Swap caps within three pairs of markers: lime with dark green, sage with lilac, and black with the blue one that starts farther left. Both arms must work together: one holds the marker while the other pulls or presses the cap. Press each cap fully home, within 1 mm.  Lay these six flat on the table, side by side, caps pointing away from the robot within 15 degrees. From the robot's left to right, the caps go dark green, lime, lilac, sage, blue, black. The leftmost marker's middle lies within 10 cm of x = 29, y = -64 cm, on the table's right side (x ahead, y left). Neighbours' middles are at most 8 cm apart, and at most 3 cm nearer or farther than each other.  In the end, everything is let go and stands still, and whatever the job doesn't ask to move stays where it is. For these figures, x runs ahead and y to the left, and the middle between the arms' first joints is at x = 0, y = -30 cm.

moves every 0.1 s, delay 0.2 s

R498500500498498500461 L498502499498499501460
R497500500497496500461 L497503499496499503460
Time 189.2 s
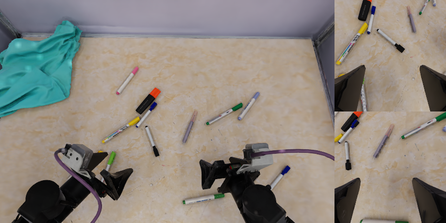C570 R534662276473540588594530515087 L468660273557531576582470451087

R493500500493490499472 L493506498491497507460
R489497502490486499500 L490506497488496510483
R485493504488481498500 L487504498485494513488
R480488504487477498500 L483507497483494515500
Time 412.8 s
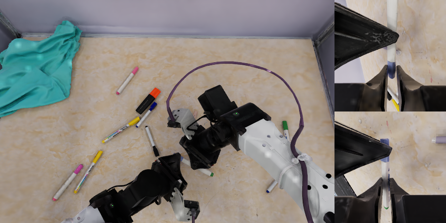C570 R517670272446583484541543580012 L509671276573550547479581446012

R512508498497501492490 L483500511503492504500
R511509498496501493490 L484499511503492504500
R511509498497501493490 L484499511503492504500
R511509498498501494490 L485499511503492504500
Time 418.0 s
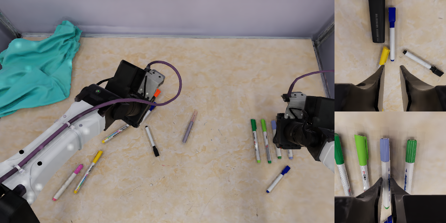C570 R587687296499590544600501502020 L478673308524591535581501441022

R501484501 L498503501
R501475501
R494462499501498500500
R488448499502495501500
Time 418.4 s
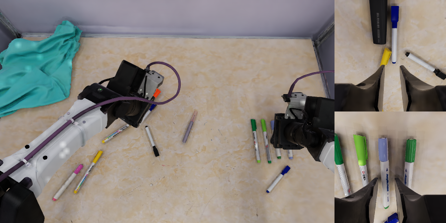C570 R587687296499590543600501501029 L477675309523592533582500442022

R488449502504495501500 L499501498
R478454498503490503520
R466464491500485505520
R461471488498482505514
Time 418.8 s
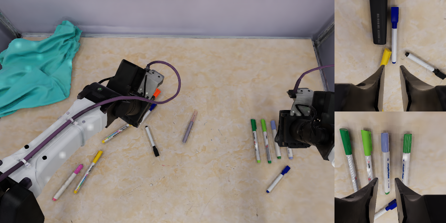C570 R587677295499590543600501502031 L478675309523591533582500442022

R456473487499479506500
R454474488500478507500
R458477489500480507500
R455479489500479507500
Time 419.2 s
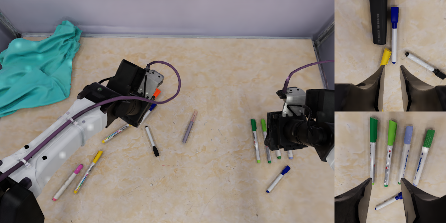C570 R577673291489592539599505515048 L478675309523591533582500442022

R453479488500478507500
R457479490501480507500
R456476489501479507500
R455474488500478507500
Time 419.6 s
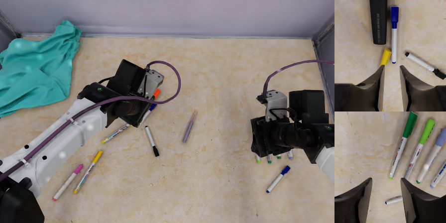C570 R565672287478592532594511532048 L478675309523591533582500442022

R458474489500480507500
R455474487499479508500
R456475485498479507500
R458477485497480507500
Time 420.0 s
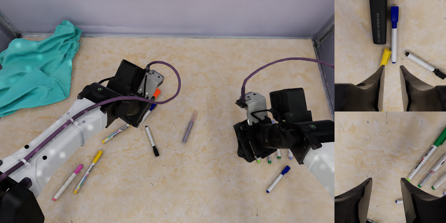C570 R554668283469592525586516548048 L478675309523592533582500442022

R460480485497481506500
R467484486496484506500
R472487486496486505500
R475486488496487505500
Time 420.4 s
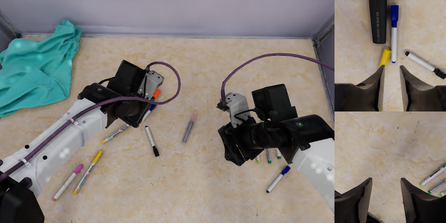C570 R543664280462591518576521561048 L477675308523592533582500442022

R478486490497489504500
R481487492498490504500
R483488492498491504500
R483488492498492504500
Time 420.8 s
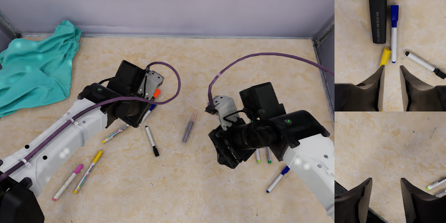C570 R538663278459591511570524567048 L477675308523592532582500442022

R483488493498492504500
R482488493499492504500
R484489494499492504500
R487489495499494504500
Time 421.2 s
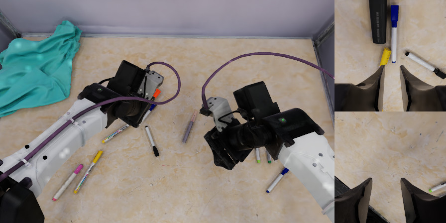C570 R535662277458590508567525569048 L477675308523592532582500442022

R490490496499495504500
R491490496499496504500
R492490496500496503500
R492490497500496503500
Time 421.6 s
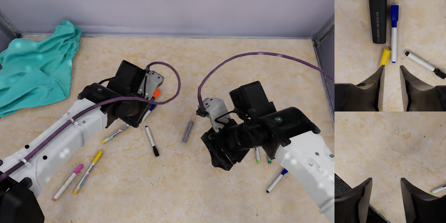C570 R534662276457590506566526571048 L477675308523592532582500442022

R493491497500496503500
R495494498500497502500
R498498498
R499500498
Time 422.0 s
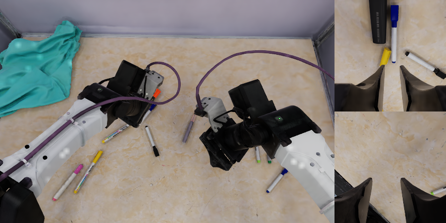C570 R532660276455589505563528572048 L477675308523592532582500442022

hold
hold
hold
hold
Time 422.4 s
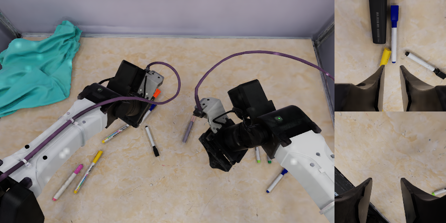C570 R532659275455589504562529573048 L477675309523592533582500442022

L498501496
L496502491
L493507483
L492507481502501499500
L495502487503501499500
L499504495504501498500
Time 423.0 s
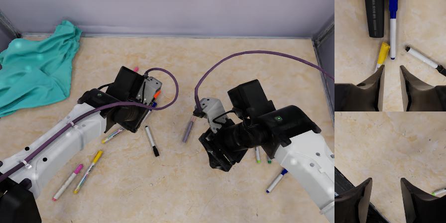C570 R532659275455589504562529573048 L475679304522593530582499442022

L503506502504501498500
L502511500503501498500
L502508500
L503507501
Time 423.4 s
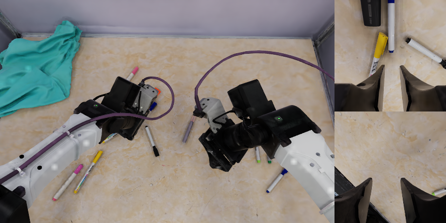C570 R532659275455589504562529573048 L473682301523592531582500442022

L504505503
L503506503
L503508502
L502507501
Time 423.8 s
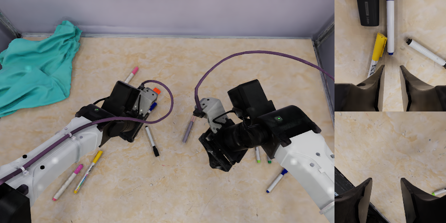C570 R532659275455589504562529573048 L473685300523592532581500442022

L502509501
L502510500
L501510499
L501510499
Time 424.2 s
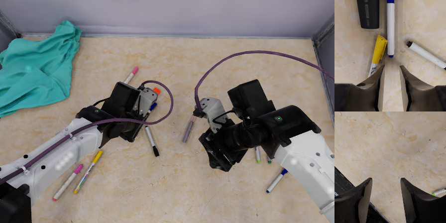C570 R532659275455589504562529573048 L474685301524591534581500442022

L501509498
L501508499
L501508498
L500508498
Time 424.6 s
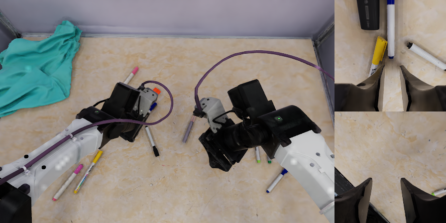C570 R531659275455589504562528573048 L474686301525591534581500442022

L500508498
L500508498
L500507498
L500505499
L500505499
L500505499
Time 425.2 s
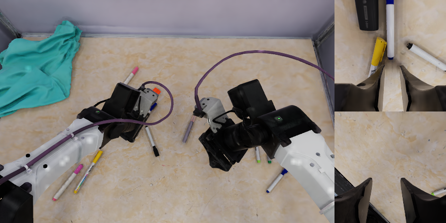C570 R532659275455589504562528573048 L474687301525591534581500441022

L500504499
L500504499
L500504499
L500504499
L500504499
L500504499
L500504499
L500504500
L499503500
L498502502
L497501503
L497501503
L497501503
L497501504
L498501505
L500501507
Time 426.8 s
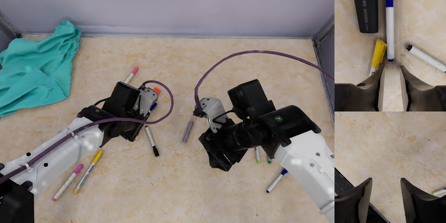C570 R532659275455589504562528573048 L474687302525591534581499441022

L501501509
L502501510
L503501509
L502501507
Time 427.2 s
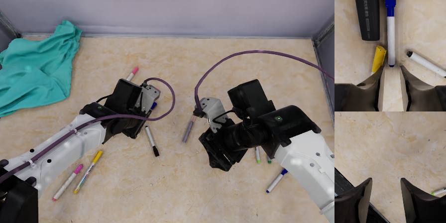C570 R532659275455589504562528573048 L476687304526590534581499441022

L502502506498499503500
L500502503498499503500
L499503501498499503500
L497504498498499503500
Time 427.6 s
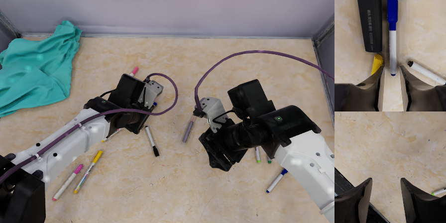C570 R532659275455589504562528573048 L478687308526590534581499441022

L496504498498499503500
L496505497498499502500
L496505498498499502500
L497505497498499502478
L497505497498499503478
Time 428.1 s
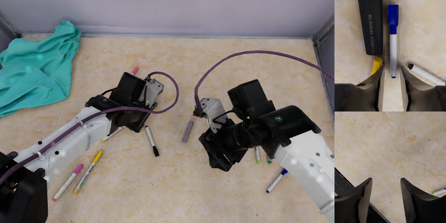C570 R532659275455589504562528573048 L478687309526590534581499441022

L497505496498499503487
L496505496498499503492
L496505497498499502492
L495505497499499502492
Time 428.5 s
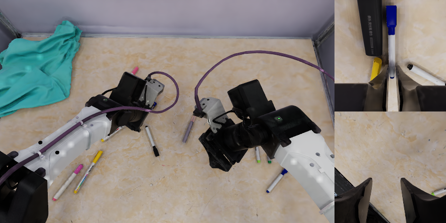C570 R532659275455589504562528573048 L478687309527590534580499441008

L496504497
L496504496
L496500496
L496496496498499502492
L497482496498499502492
L497469496
L498455494500502504492
L501444496503504504492
L503444496508510505492
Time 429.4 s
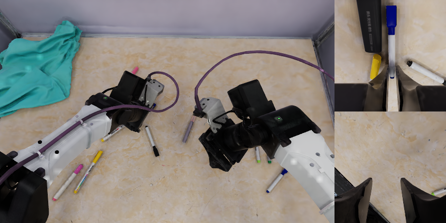C570 R532659275455589504562528573048 L477685307525592531580498441008

L505445493512516507492
L506449490516520508492
L506452491518523508492
L504458491519524508492
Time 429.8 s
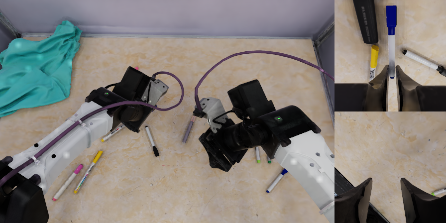C570 R532659275455589504562528573048 L478679305521593528574503433008

L503464493520524508492
L504467496522524507492
L506467497523524505492
L509465499525524503492
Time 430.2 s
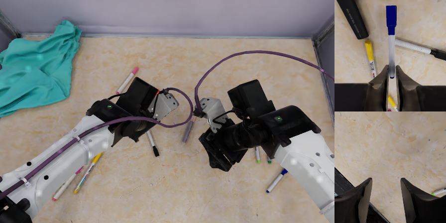C570 R532659275455589504562528573048 L479676300520593531558514420008

L510464501526524502492
L511464502526525501492
L512465503526525500492
L513465503527525498492
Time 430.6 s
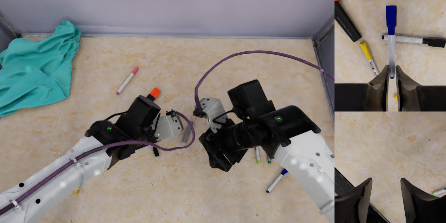C570 R532659275455589504562528573048 L479676294522590538533530410008

L514465502527524497492
L515465502527524495492
L518464502527525494492
L518464501527525492492
